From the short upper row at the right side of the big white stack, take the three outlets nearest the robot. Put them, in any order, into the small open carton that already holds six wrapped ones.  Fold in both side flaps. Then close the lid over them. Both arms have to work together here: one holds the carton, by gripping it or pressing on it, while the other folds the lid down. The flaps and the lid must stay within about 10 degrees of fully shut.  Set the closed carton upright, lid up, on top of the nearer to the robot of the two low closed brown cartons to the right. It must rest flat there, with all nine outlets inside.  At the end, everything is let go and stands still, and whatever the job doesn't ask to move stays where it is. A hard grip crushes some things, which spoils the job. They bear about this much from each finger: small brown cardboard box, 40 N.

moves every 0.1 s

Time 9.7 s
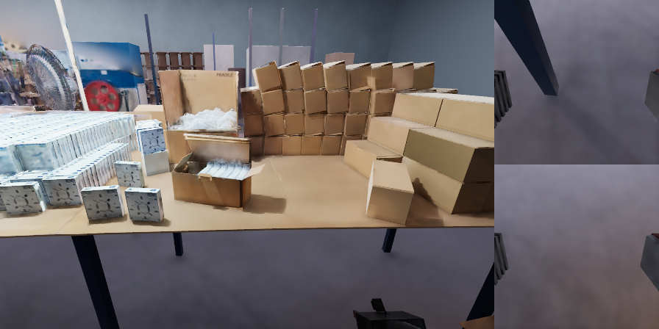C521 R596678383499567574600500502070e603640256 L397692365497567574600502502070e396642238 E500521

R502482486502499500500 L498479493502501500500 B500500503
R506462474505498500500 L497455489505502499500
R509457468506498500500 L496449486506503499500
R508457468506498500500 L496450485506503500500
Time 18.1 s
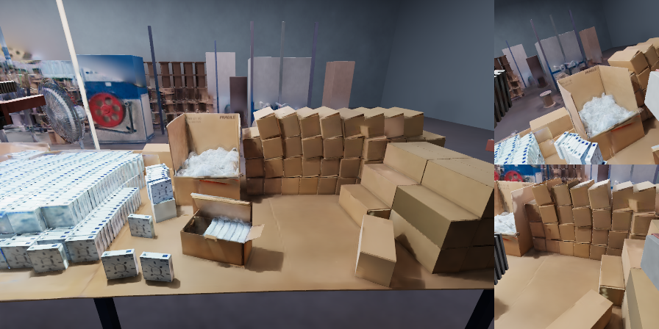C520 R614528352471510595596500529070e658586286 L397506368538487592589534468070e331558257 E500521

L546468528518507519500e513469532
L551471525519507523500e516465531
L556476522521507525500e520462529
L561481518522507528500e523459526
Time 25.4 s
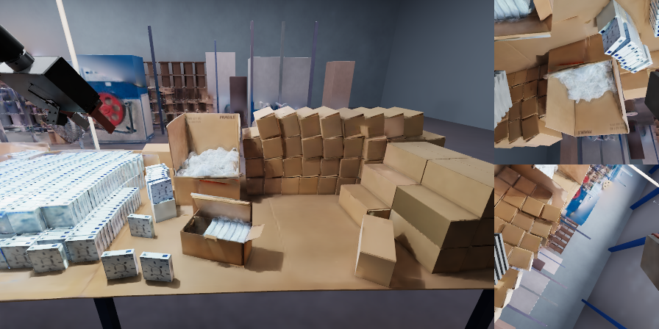C520 R608524341435510576454416472070e638497219 L415528381520577561406497534070e395487267 E500521

E550656
E550656
E520613
E501543
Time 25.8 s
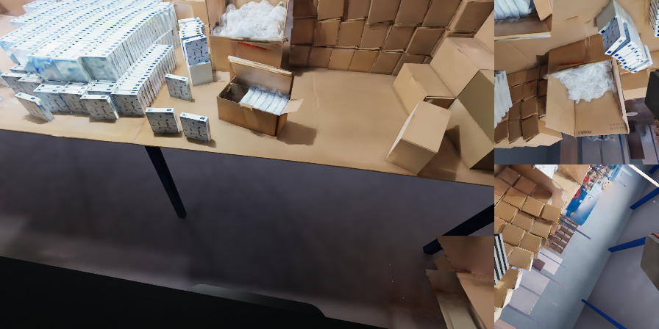C551 R625521317451510587450416481070e632493192 L444524393531577556414497551070e402484285 E510551

E500507
hold
B504503496
B507506492
B511510490
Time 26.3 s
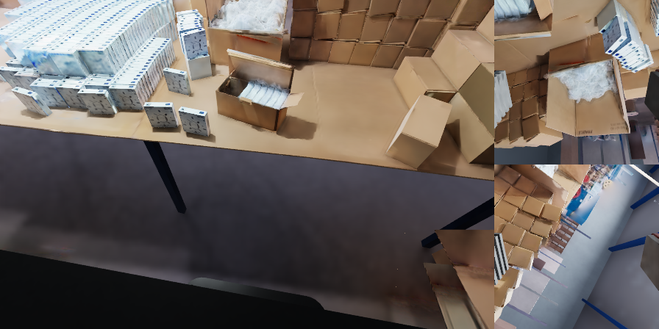C552 R625520317451510587450416481070e632493191 L444524393531577556414497551070e403483284 E510552

B513512488
B514513488
B514513487
B515513487
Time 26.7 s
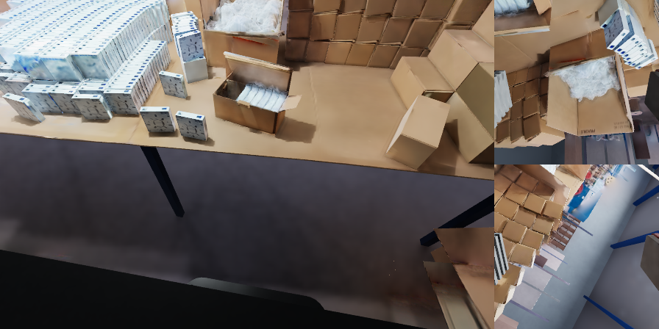C552 R626517316451510586450416481070e633489190 L444521391531577556414497551070e403480282 E510552

B515513487
B515513487
B514512487
B514512487
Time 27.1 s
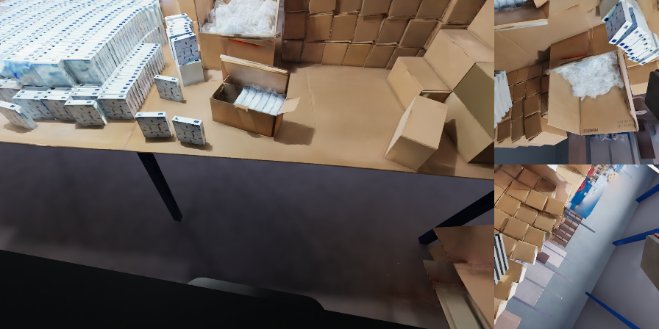C552 R627515309453510587449416482070e632488183 L447519389532577555415497553070e404478280 E510552

B514512487
B514513487
B514513487
B514513487
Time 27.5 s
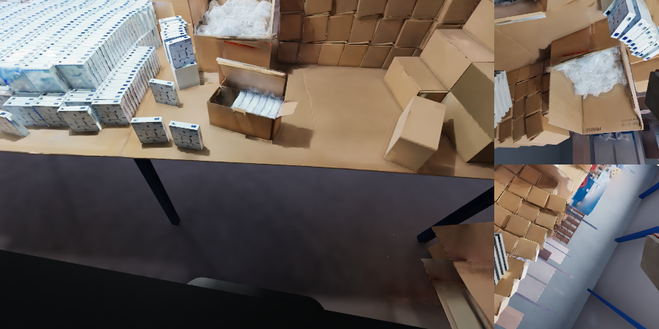C552 R624518315451510586450416481070e631490189 L442521391531577556414497551070e402481282 E510552

B514513487
B514513487
B514513487
B514513487
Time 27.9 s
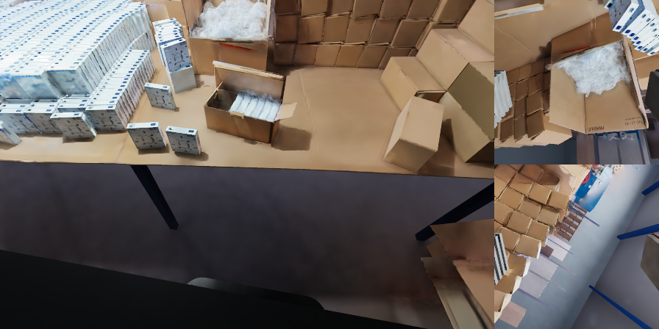C552 R619514317451510587450416481070e626486191 L438517394531577556414497551070e397477285 E510552

B514513487
B514512487
B515512487
B515512487
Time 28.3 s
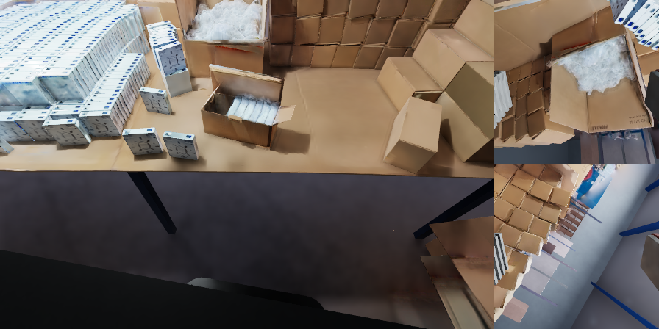C552 R623518316452510587449416482070e629490190 L443521393531577556414497552070e401481285 E510552

B515513487
B514513487
B514513487
B514513487
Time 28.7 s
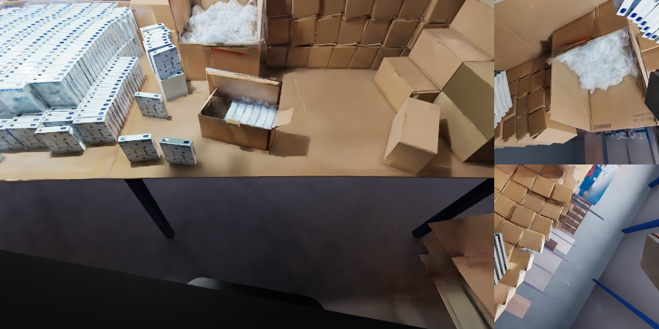C552 R623519318450510586450416481070e631491192 L442522393531577556414497551070e401482284 E510552

B514513487
B514513487
B514513487
B514513487
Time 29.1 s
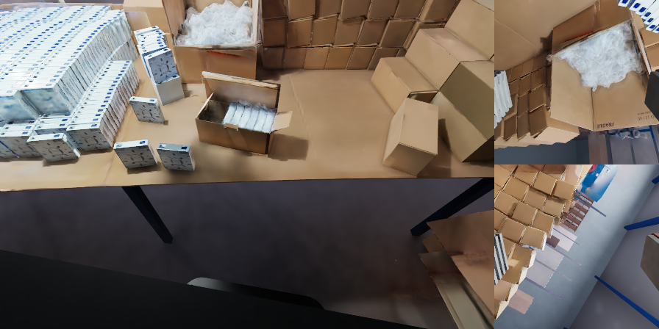C552 R625517313452510587449416482070e631489187 L445520390531577556414497552070e403480281 E510552

B514513487
B514513487
B514513487
B514513487
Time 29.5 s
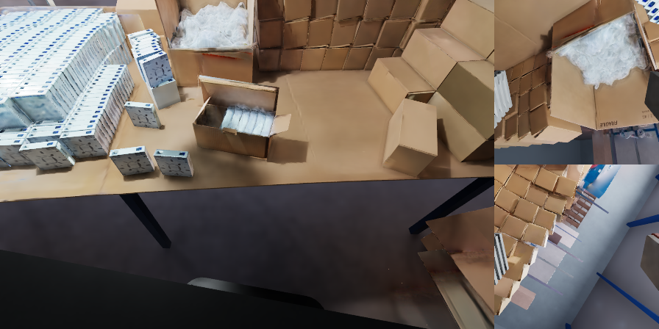C552 R626519317451510587450416481070e633491192 L445522394531577556414497551070e404482285 E510552

B514512487
B514512487
B514512487
B514513487
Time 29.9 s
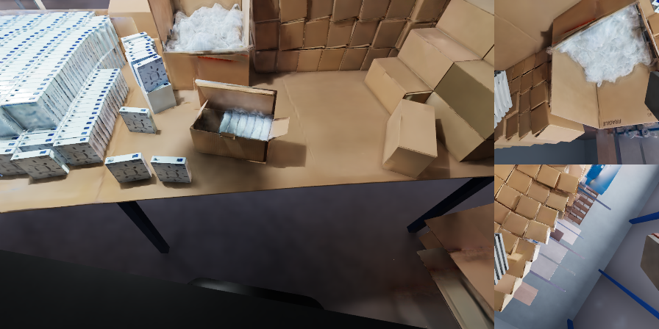C552 R624517319452510587449416482070e630489193 L443521396531577556414497552070e402480288 E510552

B514513487
B514513486
B514513487
B514513487
